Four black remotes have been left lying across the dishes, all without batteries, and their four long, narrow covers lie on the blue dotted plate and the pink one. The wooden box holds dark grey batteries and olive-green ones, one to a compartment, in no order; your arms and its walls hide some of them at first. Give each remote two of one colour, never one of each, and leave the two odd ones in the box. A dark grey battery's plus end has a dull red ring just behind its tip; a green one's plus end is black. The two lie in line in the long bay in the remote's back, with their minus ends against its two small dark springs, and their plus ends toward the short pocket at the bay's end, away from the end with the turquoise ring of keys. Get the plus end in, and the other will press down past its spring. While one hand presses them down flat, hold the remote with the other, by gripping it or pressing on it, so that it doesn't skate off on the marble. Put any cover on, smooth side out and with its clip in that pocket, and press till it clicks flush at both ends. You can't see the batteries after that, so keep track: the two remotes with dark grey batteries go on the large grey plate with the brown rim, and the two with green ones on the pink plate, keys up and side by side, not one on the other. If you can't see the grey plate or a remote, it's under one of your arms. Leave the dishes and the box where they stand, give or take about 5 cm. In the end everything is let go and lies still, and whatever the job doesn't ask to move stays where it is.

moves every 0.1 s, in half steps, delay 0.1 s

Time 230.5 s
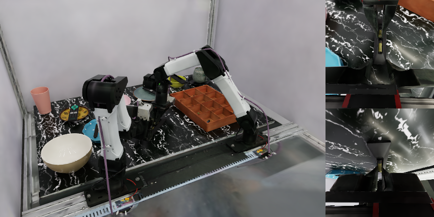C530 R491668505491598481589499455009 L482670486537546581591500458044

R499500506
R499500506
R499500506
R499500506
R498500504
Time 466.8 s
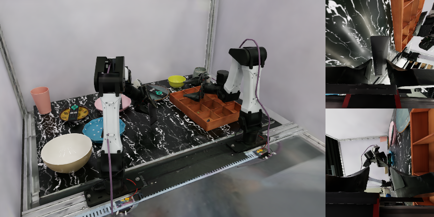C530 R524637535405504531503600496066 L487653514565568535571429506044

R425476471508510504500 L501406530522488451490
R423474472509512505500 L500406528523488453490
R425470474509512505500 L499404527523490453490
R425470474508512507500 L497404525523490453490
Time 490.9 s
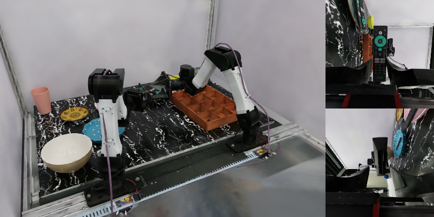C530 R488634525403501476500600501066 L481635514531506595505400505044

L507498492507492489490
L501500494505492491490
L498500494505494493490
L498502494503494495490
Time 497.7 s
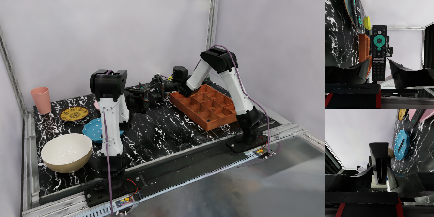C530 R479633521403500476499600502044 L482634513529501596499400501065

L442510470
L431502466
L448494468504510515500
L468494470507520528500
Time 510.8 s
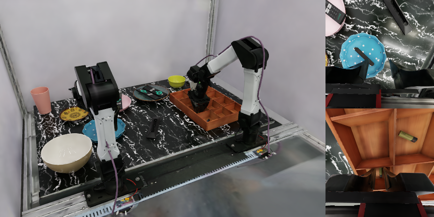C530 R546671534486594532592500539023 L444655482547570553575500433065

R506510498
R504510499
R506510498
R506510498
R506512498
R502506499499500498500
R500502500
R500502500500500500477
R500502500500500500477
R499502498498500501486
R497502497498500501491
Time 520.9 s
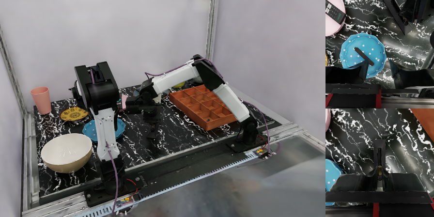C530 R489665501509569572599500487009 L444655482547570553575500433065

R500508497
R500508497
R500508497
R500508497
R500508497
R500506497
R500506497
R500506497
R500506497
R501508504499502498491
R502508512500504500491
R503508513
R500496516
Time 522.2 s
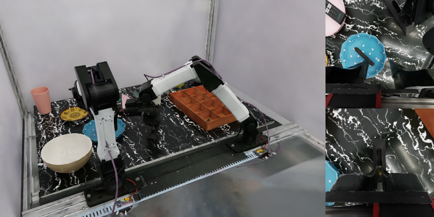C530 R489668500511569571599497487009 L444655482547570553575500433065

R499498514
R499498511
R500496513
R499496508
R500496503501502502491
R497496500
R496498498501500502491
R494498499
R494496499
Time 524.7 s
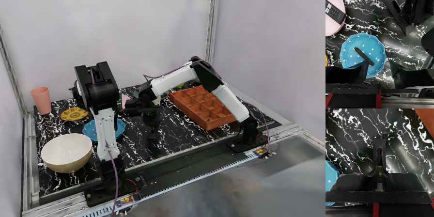C530 R489667500511569571599498488009 L444655482547570553575500433065

R497488500
R498490501
R500488503
R500488503
R500490503
R501490502
R501490502
R501490502
R501490502
R501490502
R501490502
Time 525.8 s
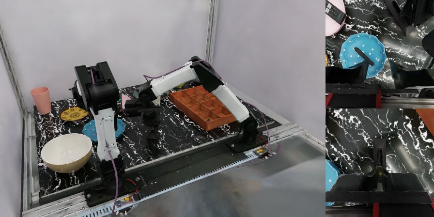C530 R489668500510569571599498488009 L444655482547570553575500433065

R501490502
R503492503
R503492503
R504494502
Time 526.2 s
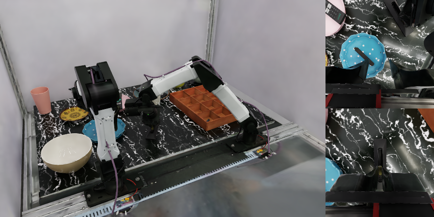C530 R488667499509570571599500488009 L444655482547570553575500433065

R504496502
R505498503
R505500503
R504500502
R504498502
R503494503
R503494503
R503496503
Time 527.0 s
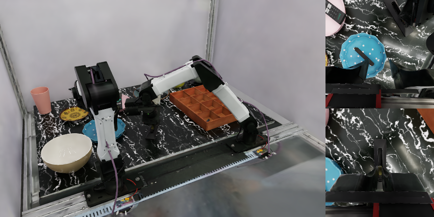C530 R488667499509570571599500488009 L444655482547570553575500433065

R500496503501500502514
R501496502501500502511
R500496503501500502510
hold
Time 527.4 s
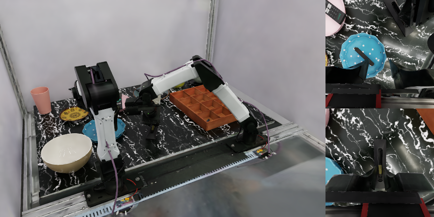C530 R488666499508570571599501488020 L444655482547570553575500433065

hold
R501504502
R501504502
hold
hold
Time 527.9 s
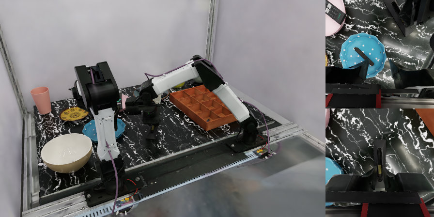C530 R488666499509570571599500488020 L444655482547570553575500433065

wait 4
R494482502501500504500
R491464502500500510500
R486438501501500517500
R483416501502500524500
R487406516486498521500
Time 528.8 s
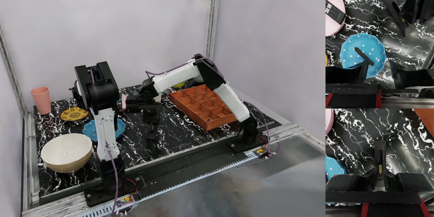C530 R487658499504570571599507488020 L444655482547570553575500433065

R493408529470496517500
R516436541469480507500
R533462550473466499500
R548482543482450494500
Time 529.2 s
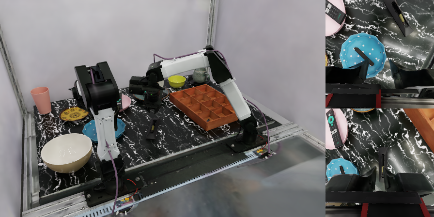C530 R491649508500575566599509490020 L444655482547570553575500433065

R543494537487440493500
R532498539489436496500
R522498544492434499500
R522496549493434501500
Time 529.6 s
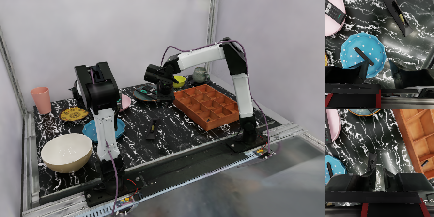C530 R504648515491579561599501513020 L444655482547570553575500433065

R520494550494432502500
R519494549493430503500
R519494549494430502500
R519494549494428502500
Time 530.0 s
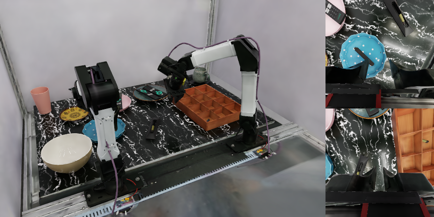C530 R515648526479582553592498540020 L444655482547570553575500433065

R519496546495428504500
R521496545495426504500
R522494546495426504500
R521492548497426505500
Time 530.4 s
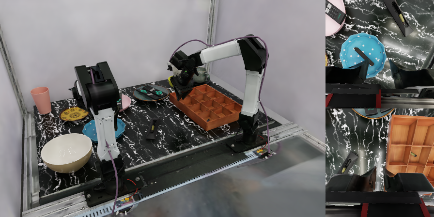C530 R525648534470585544578496562020 L444655482547570553575500433065

R523492548497426505500
R523492548498424507500
R525490547495424507500
R523490548495424507500
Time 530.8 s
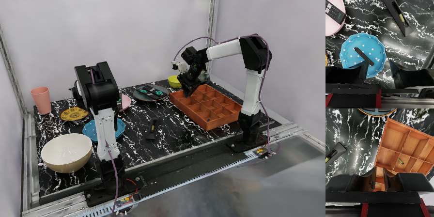C530 R535648542464586535562495578020 L444655482547570553575500433065

R520490550495424507500
R522498549494424505500
R527502545493426503500
R523512541491428505500
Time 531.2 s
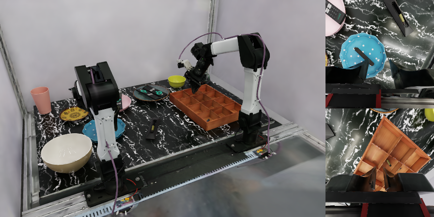C530 R544647552459588523538494592020 L444655482547570553575500433065

R516520533492434506500
R504524520492442509500
R489530506490452510500
R477528500493462513500
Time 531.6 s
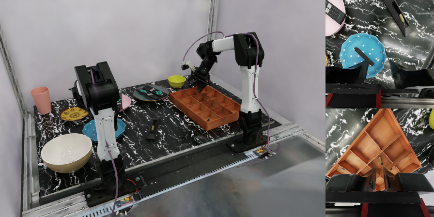C530 R551651557459591510514495599020 L444655482547570553575500433065

R470526501494472515500
R470524501493478516500
R471526503493482516500
R473528501491484515500
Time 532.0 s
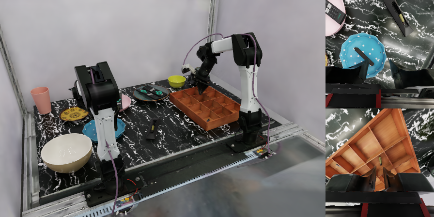C530 R551654557459591506503495600020 L444655482547570553575500433065

R473528501491486515500
R473528501491488515500
R473526499491490515500
R473522499490492516500
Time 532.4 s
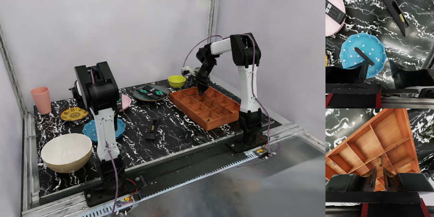C530 R551656557459591504499495600020 L444655482547570553575500433065

R473518499491494518500
R473516499491494518500
R473516499491496518500
R473516499490496516500
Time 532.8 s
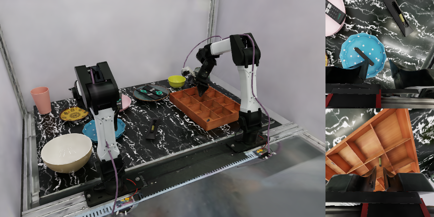C530 R550656557459591503497495600020 L444655482547570553575500433065

R475514497491496515500
R477506498494498512500
R481494502499498511500
R487490503501500507500
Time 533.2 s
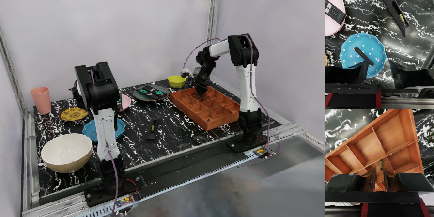C530 R548659557455589499496499600020 L444655482547570553575500433065

R494492502
R497492503
R500494503
R501494504
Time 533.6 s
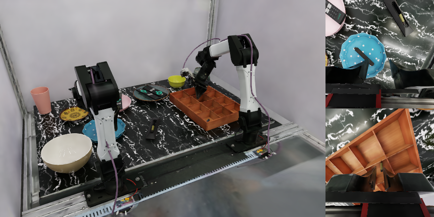C530 R547659557453588499496499600020 L444655482547570553575500433065

R501494504
R501494504
R501494504
R501496502
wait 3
R504522505500504500500
R505540506
R506546508500506500500
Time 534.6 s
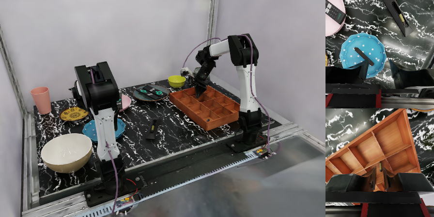C530 R547659558452587501497497600020 L444655482547570553575500433065

R507560499496504498500
R508566494495504497500
R508560491495502497500
R508556488495502497500
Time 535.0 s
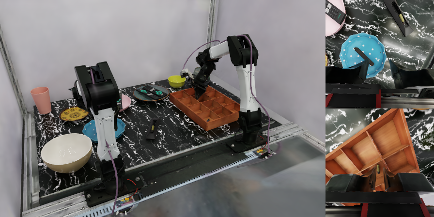C530 R547664559451587502498496600020 L444655482547570553575500433065

R508550491495502497500
R508548491495502497500
R508550488493502495500
R509550485492502496500
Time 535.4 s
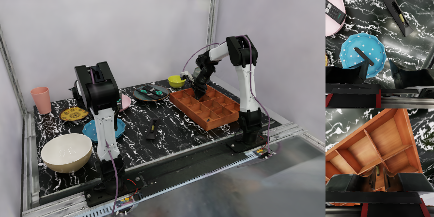C530 R546666560451587503498495600020 L444655482547570553575500433065

R512550483491500495500
R512550480489500493500
R512544480491500495500
R512538480491500495500
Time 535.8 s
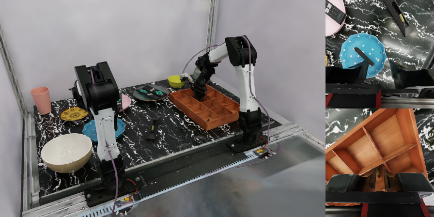C530 R547668559451587502498497600020 L444655482547570553575500433065

R512534483493500495500
R510532484493500495500
R510532484493500495500
R512532483492500493500
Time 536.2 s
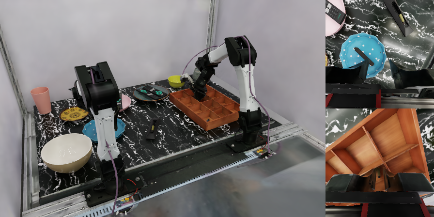C530 R547669559451587502498497600020 L444655482547570553575500433065

R510528484493500495500
R507520489495500497500
R505510493
R505510493
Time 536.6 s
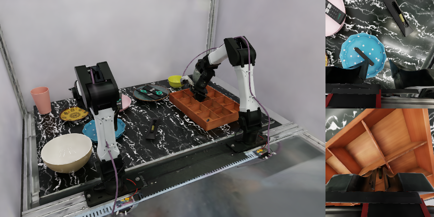C530 R548671558453588500499499600020 L444655482547570553575500433065

R505510493
R505510493
R505510493
R505510493
R505510493
R505510493
R504510492
R505510493
R502506496499500498500
R500502500
R500502500500500500480
R500502500500500500480
R500502497499500498489
R500502497499500498491
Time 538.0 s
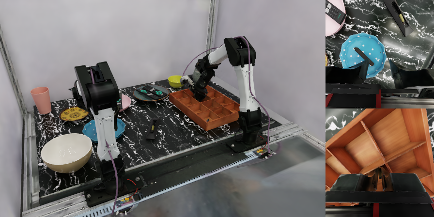C530 R547671558453588501499498600009 L444655482547570553575500433065

R500502497499500498491
R500502497499500498491
R500488500
R501474502
R500446503
R496416508
R495396509
R496386508
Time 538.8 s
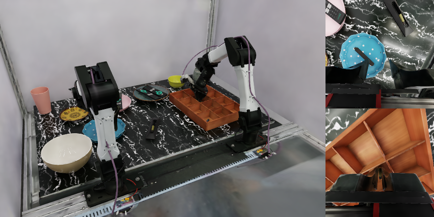C530 R548666559454589499499500600009 L444655482547570553575500433065

R492382493507512505491
R486374483509524508491
R466386471514538511491
R444408460516544513491
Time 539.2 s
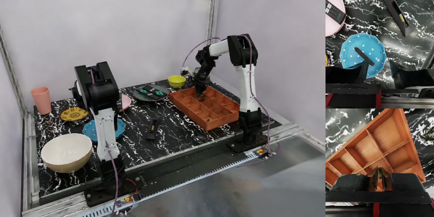C530 R547654558453588504507499600009 L444655482547570553575500433065

R428442450516550513491
R424464454517554515491
R425470468519560518491
R426462478524564520491
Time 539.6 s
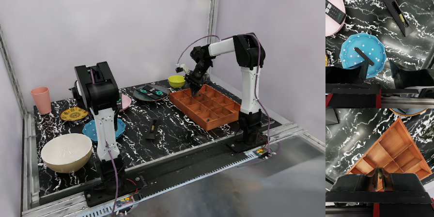C530 R538653545455588515527497596009 L444655482547570553575500433065

R421454485528564521491
R419450486529566523491
R421452482529566523491
R424452482527566524491
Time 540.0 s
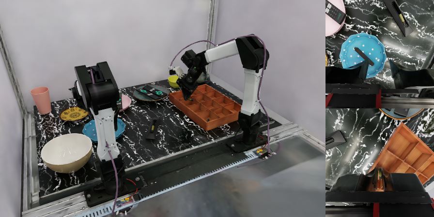C530 R527653538459585532550491586009 L444655482547570553575500433065

R426452482529568526491
R429452483529568526491
R431452481527570527491
R432456480526570525491
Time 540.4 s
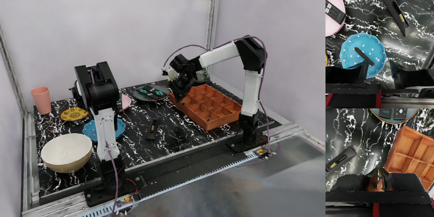C530 R516652529467579551573487567009 L444655482547570553575500433065

R431460481526570525491
R425458481526570525491
R428456478526570525491
R433454477526570523491
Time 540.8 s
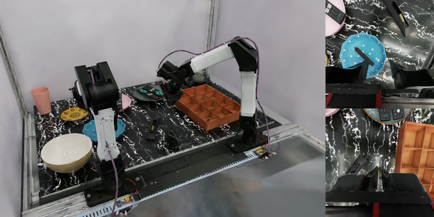C530 R506652523476574563587487547009 L444655482547570553575500433065

R440458474525568521491
R446460472525568518491
R455474470524568517491
R462486472525568515491
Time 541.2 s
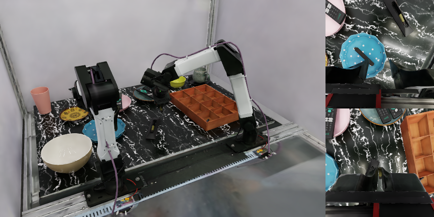C530 R493652516490568572597492521009 L444655482547570553575500433065

R486486486522550511491
R509498498520544509491
R522500508519538508491
R511498514520534509491
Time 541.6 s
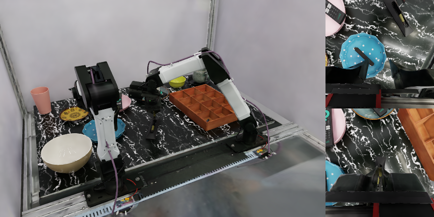C530 R491658513506565576600495496009 L444655482547570553575500433065

R502498512519528508491
R499496508518518506491
R498486507517510505491
R495480507515504506491
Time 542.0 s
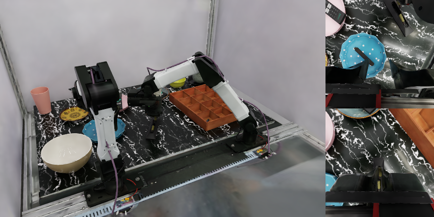C530 R491663514513563576599496486009 L444655482547570553575500433065

R495480507515500503491
R495482507514498501491
R496488508514498501491
R498494507513498500491
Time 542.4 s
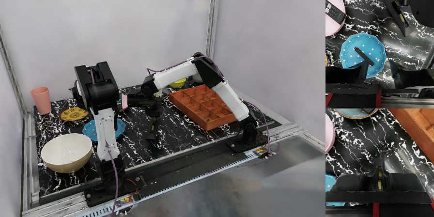C530 R491663514513563577599498485009 L444655482547570553575500433065

R498496507513498500491
R498492507513498500491
R498488507513498500491
R498484507513498500491
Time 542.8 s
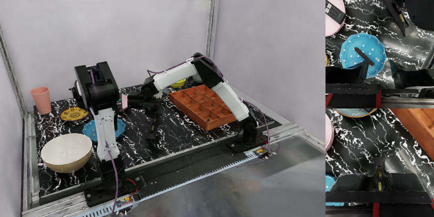C530 R491664514513563577599499485009 L444655482547570553575500433065

R498482507513498500491
R499482506513498500491
R499484506512498498491
R500486503509498498491
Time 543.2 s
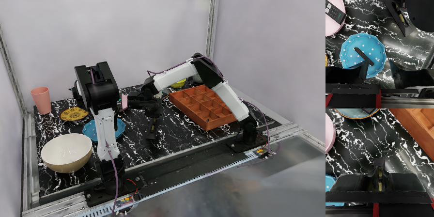C530 R491664514512560579599499486009 L444655482547570553575500433065

R500488503
R500492503
R501494502
R500496500
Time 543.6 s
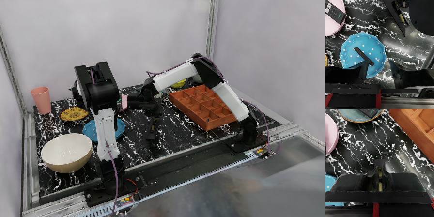C530 R491663515512558581599499486009 L444655482547570553575500433065

hold
hold
hold
hold
hold
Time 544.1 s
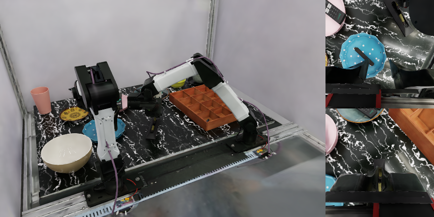C530 R491663515512558581599498486009 L444655482547570553575500433065

R497496500
R497496500
R497498500
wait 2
R493502495
R489506493
R491506492
R495512491
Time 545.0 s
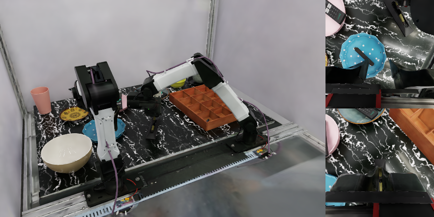C530 R489661515511558581599500486009 L444655482547570553575500433065

R501516492
R502516493
R503516495
R503514495
